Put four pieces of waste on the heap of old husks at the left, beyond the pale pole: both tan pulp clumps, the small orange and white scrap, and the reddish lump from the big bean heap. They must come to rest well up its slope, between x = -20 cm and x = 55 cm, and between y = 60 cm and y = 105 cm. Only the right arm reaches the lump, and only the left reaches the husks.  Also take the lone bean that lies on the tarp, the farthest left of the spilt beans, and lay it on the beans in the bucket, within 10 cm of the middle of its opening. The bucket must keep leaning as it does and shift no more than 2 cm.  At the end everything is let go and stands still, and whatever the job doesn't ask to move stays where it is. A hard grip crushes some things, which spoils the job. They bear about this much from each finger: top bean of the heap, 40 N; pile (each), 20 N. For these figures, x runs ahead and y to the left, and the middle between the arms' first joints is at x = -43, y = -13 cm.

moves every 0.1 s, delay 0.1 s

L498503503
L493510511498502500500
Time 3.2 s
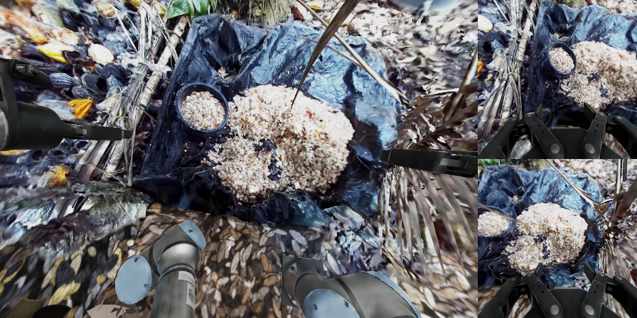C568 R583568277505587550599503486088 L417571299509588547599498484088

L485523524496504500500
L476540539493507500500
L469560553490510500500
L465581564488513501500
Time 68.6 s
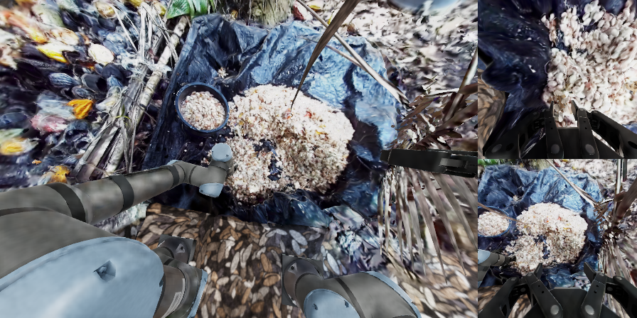C568 R583568277505587550599503486087 L476690297495600495572507569041

L501503496
L500502497
L500502498
L500502498
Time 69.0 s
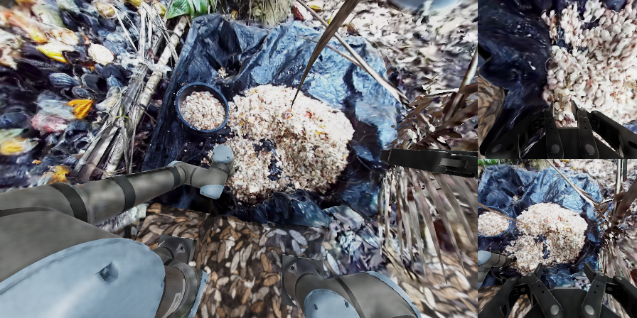C568 R583568277505587550599503486087 L477691296495600495572507569041

hold
hold
hold
hold
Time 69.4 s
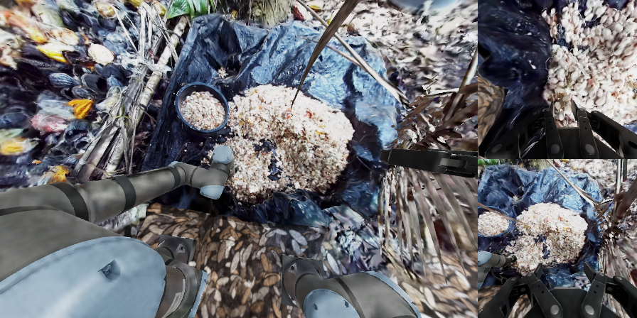C568 R583568277505587550599503486087 L477691296495600495572507569041

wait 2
L500501501
L500502501
L500503500
L500504500
L500504500
L500504500
L500503499
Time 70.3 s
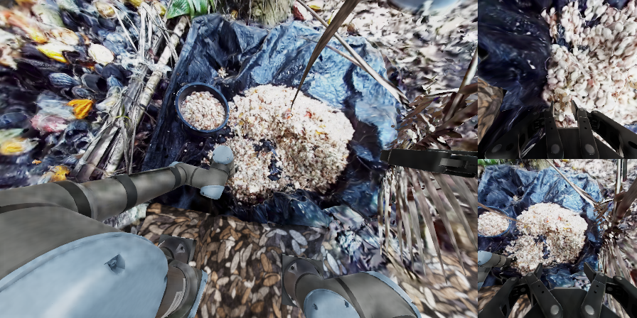C568 R583568277505587550599503486087 L477692296495600495572507569041

L500503499
L500503499
L500504499
L500504499
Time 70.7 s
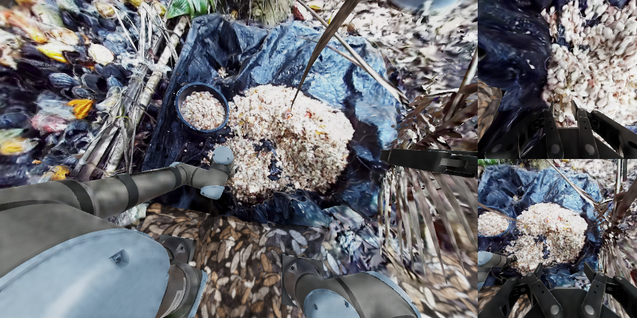C568 R583568277505587550599503486087 L477693296495600495572507569041

L500505499
L500505499
L500504499
L500503499
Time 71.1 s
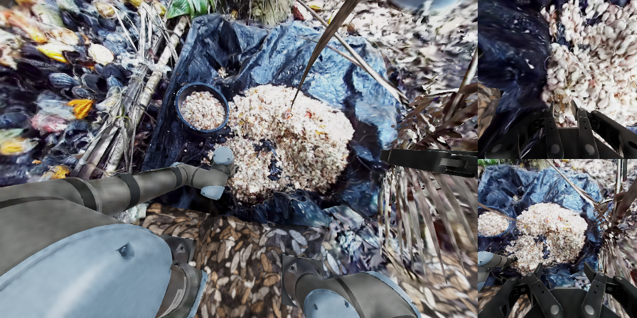C568 R583568277505587550599503486087 L477694296495600495572507569041

L500503499
L500504499
L500504499
L500504499
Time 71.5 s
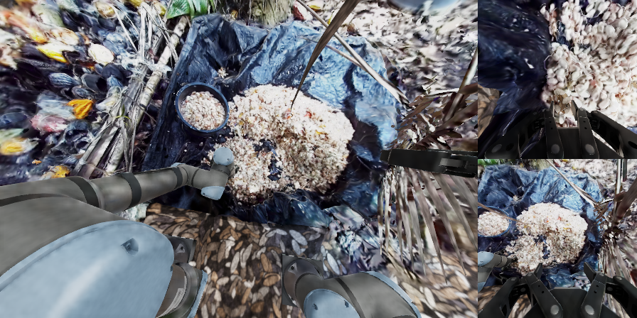C568 R583568277505587550599503486087 L477695296495600495572507569041

L500504500
L500504500
L500504500
L500503500
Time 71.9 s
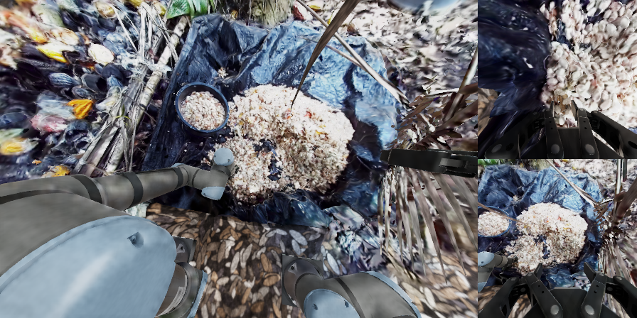C568 R583568277505587550599503486087 L477696295495600495572507569041

L500503500
L499503500
L499503499
L499503499
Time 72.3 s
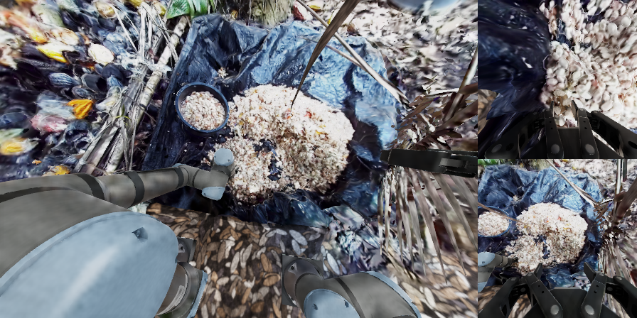C568 R583568277505587550599503486087 L477697295495600495572507569041

L499504499
L500500500
hold
L500499500
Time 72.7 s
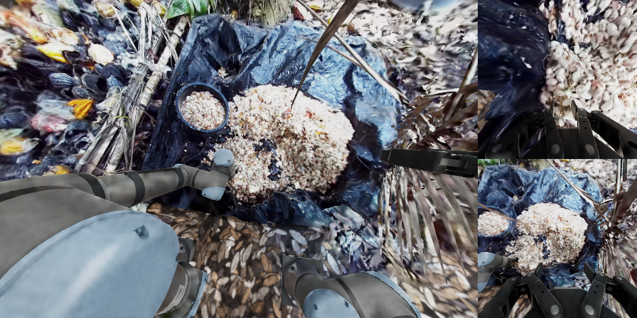C568 R583568277505587550599503486087 L477697296496600496572506569040

L500498499
L500497499
L500497499
L500497499
L500497499
L500497498
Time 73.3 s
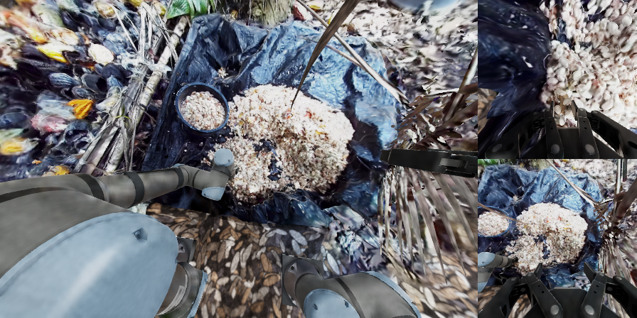C568 R583568277505587550599503486087 L477697295495600495572507569040

L501498498
L501498497
L500500497
L500501498
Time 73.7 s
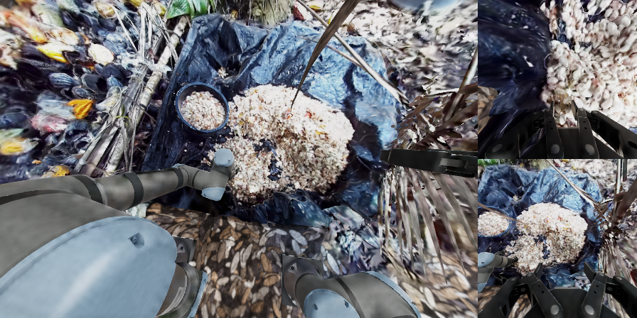C568 R583568277505587550599503486087 L477696295495600495572507569040

L500503498
L500504499
L500504499
L500505499
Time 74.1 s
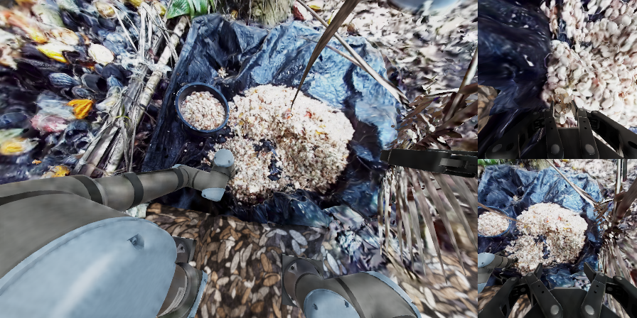C568 R583568277505587550599503486087 L477696294495600495572507569040

L499505499
L499504499
L499503499
L499503499
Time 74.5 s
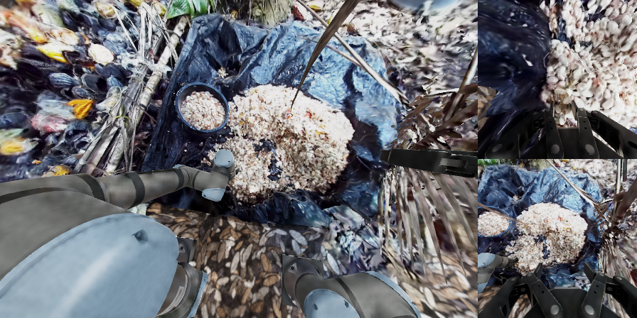C568 R583568277505587550599503486087 L477697294496600495572506569040

L499502498
L499502498
L500500500
hold
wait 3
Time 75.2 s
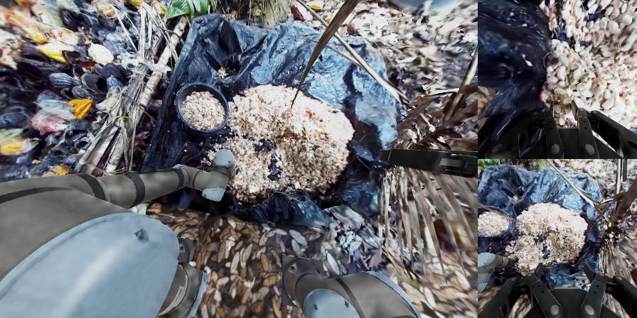C568 R583568277505587550599503486087 L477697294496600495572507569040

L500500500501500500460
L500499500501500500460
L500499500501500500460
hold
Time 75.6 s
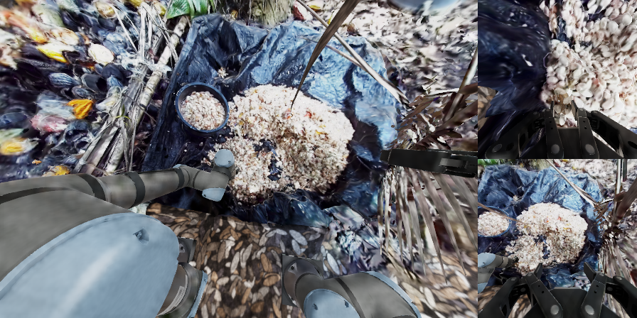C568 R583568277505587550599503486087 L477697295495600495572506569035

L500499500500500500469
L500499500500500500470
L500500500500500500469
L499488501
L498475501
L484459503
L470445505
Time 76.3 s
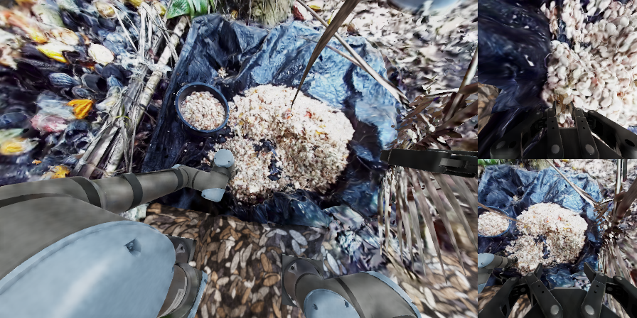C568 R583568277505587550599503486087 L477694294495600496572506569031

L453438506499499499490
L441435506
L433435505
L447451503
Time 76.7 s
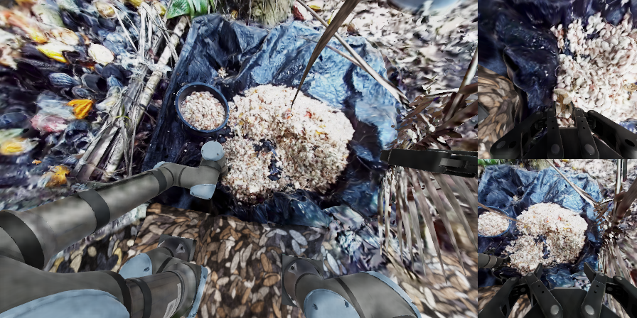C568 R583568277505587550599503486087 L468680296496600495572506569031

L445451503
L443450503499499499490
L436445504
L431440505499498499490
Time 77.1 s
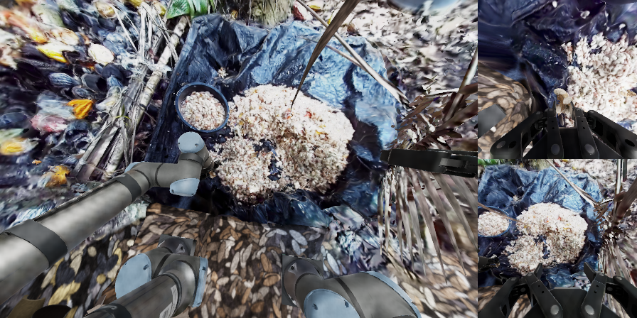C568 R583568277505587550599503486087 L454668297496600495572506569031

L446452505
L444450504
L442449505
L436443505500499499490
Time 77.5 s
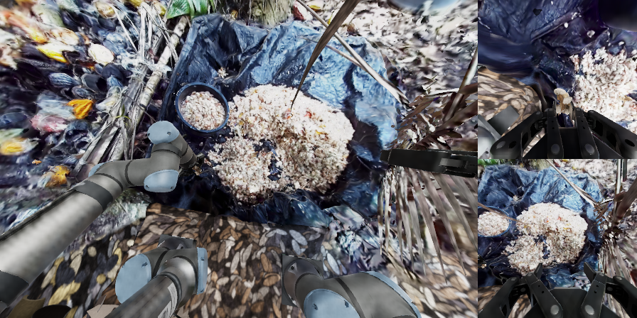C568 R583568277505587550599503486087 L439655298497600494571506570031

L431439506
L446452504
L444450504500498499490
L442449504
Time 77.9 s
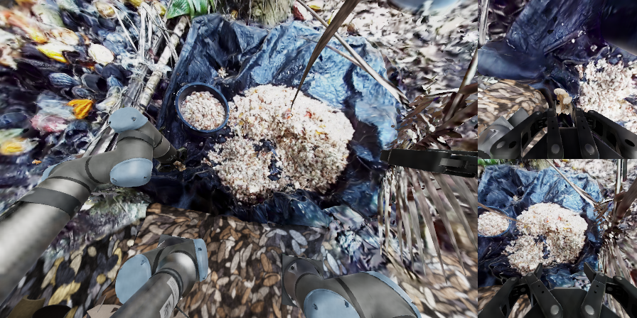C568 R583568277505587550599503486087 L425642299498600494570506571031

L436443505
L431438506499498499490
L445451504
L444450504
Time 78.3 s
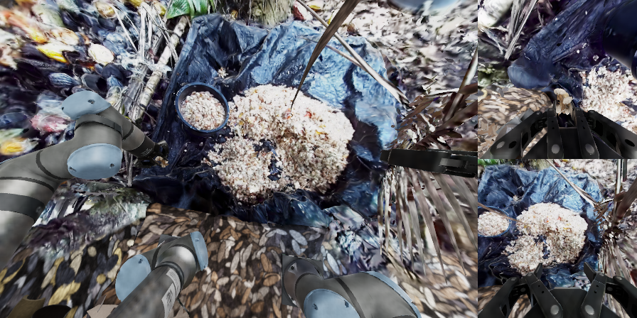C568 R583568277505587550599503486087 L410629300499600494569505572031

L442449504
L436443505
L430439506499499499490
L445452504
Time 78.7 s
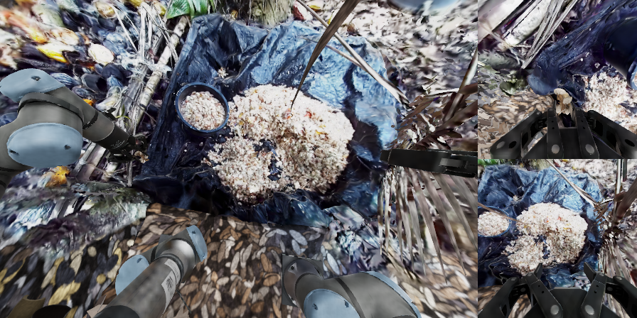C568 R583568277505587550599503486087 L396617301499600493569505572031

L443451504
L442450504
L436445505500498499490
L436444505
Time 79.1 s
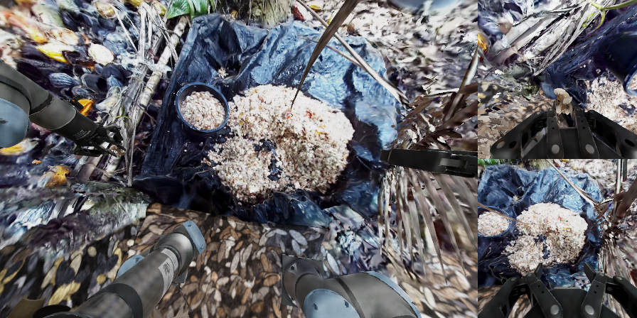C568 R583568277505587550599503486087 L382605302500600492568506573031

L438446505
L448454504
L457463503
L471475502
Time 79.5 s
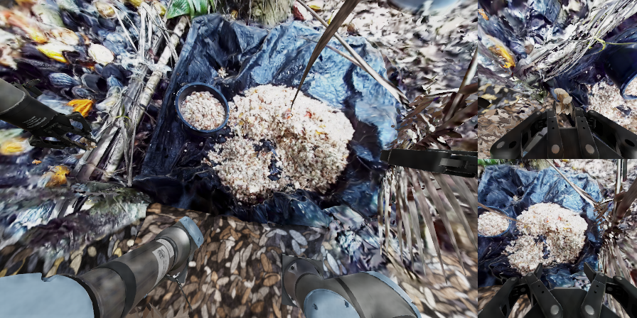C568 R583568277505587550599503486087 L368592303501600493567505574031

L481485501
L489492501
L494496501
L497498500
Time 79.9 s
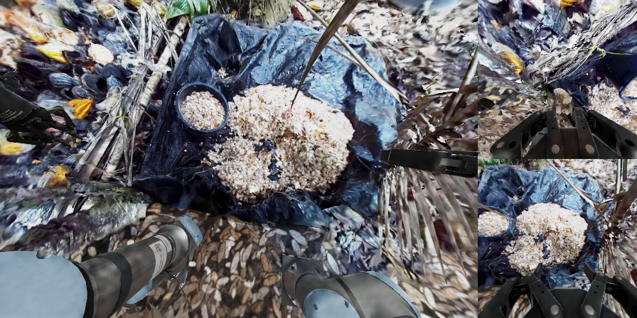C568 R583568277505587550599503486087 L363587303501600493567505574031

L498499500
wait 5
L486503507
L446513523503500498490
L390528540508500497490
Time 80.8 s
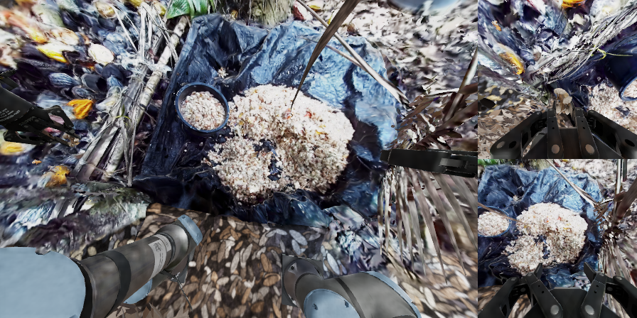C568 R583568277505587550599503486087 L361587304501600493567505574031

L397526537508500497490
L353543539511500498490
L384535527509500499490
L352550521511500499490
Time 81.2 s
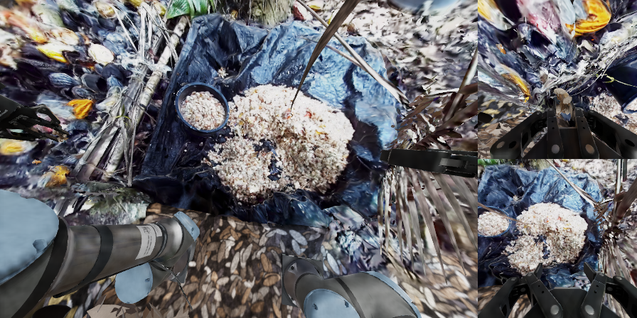C568 R583568277505587550599503486087 L336594312503600499567499574031

L386540512508500500490
L371549504509500500490
L405537500507500500490
L415534497506500501490
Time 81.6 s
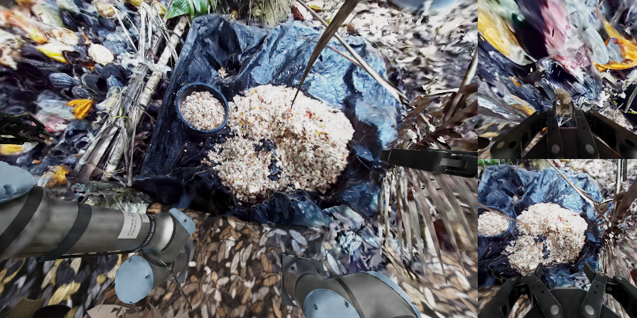C568 R583568277505587550599503486087 L305604316504600506567493574031

L443524497505500501490
L464515498503500501490
L480509499
L490504500
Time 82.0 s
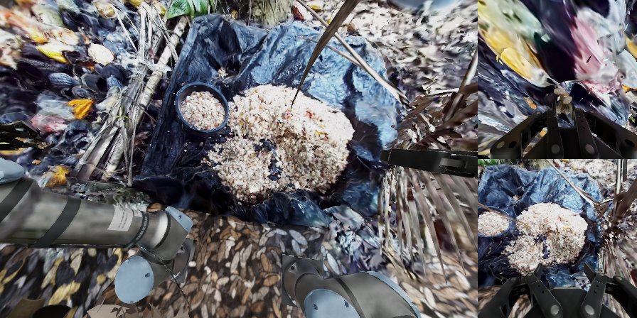C568 R583568277505587550599503486087 L289611315503599511567490573031

L495502500
L498501500
hold
hold
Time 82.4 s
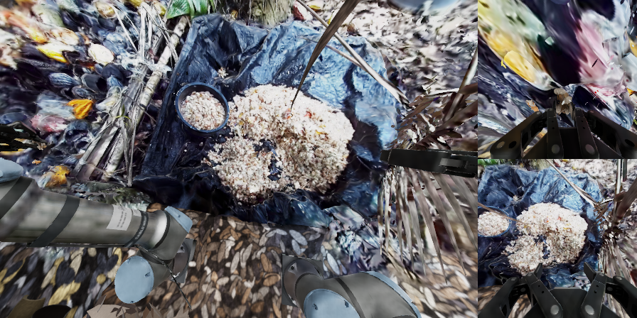C568 R583568277505587550599503486087 L287611315503599511567490573031

hold
hold
L501500500500500499525
L501500500500500499525
L502489498500500499525
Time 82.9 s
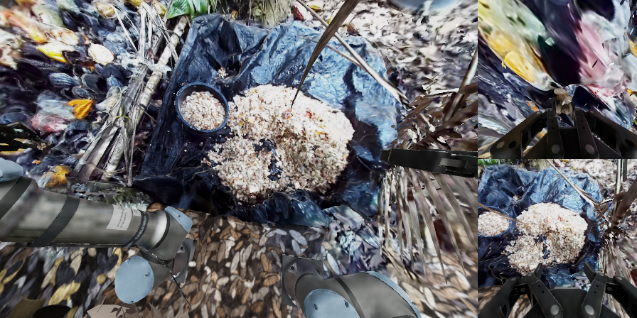C568 R583568277505587550599503486087 L287611315503599511567490573031

L502477496500499500525
L515462489498493499517
L527450483497488499500
L543445476496482498500
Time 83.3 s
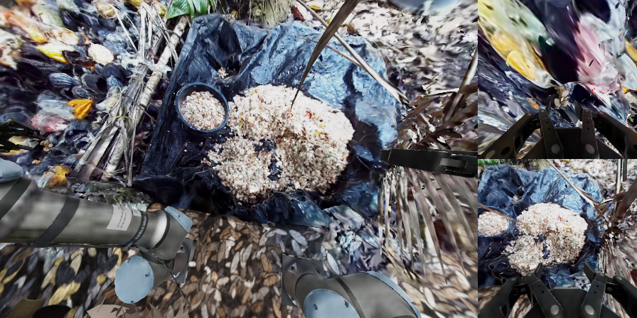C568 R583568277505587550599503486087 L289608314504599511566489574055

L555444471495477497500
L558449471495476497500
L558455471494477497500
L548464476495480497500
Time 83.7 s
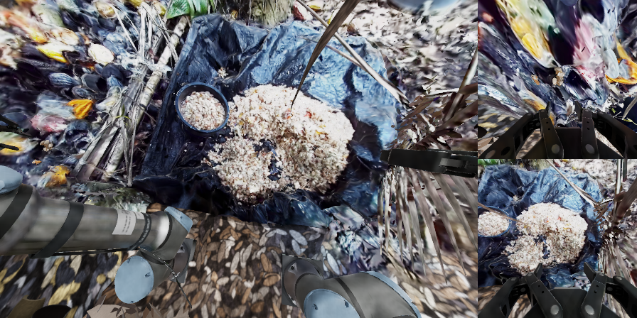C568 R583568277505587550599503486087 L300594308504600508552491585055

L540471481496484498500
L527481487497489498500
L517488492498493499500
L510493496499497500500
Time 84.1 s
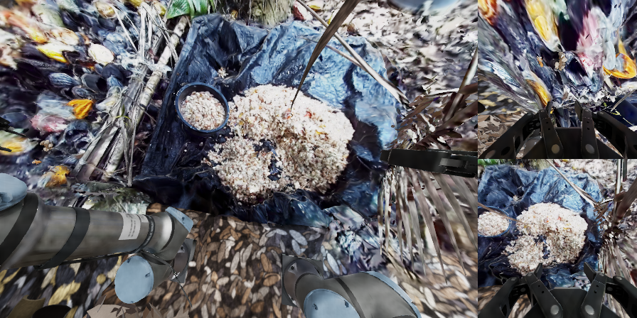C568 R583568277505587550599503486087 L310587303506600505539493592055

L505496498
L503498499
L502499499
hold
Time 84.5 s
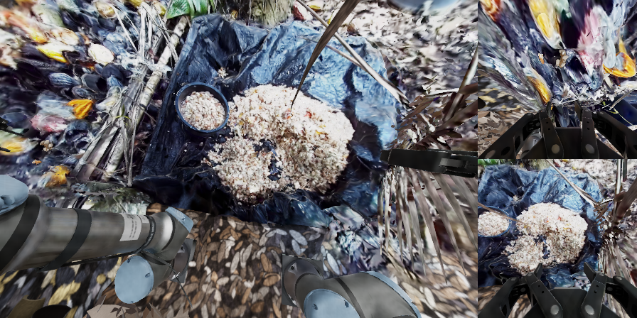C568 R583568277505587550599503486087 L311586302506600505538494592055

hold
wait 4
L502502504
L511508513500499499500
L525517527
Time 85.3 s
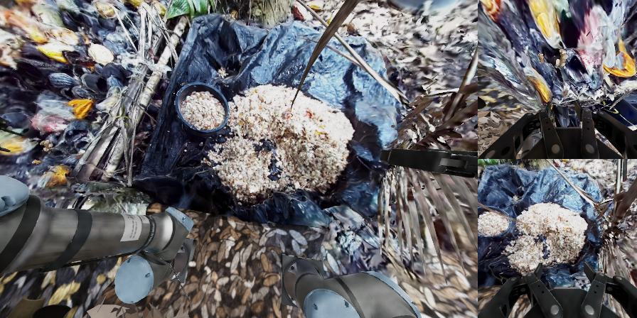C568 R583568277505587550599503486087 L312586303505600504538494592055

L543528543500498499500
L564539559499497499500
L587550571499497499500
L574541557
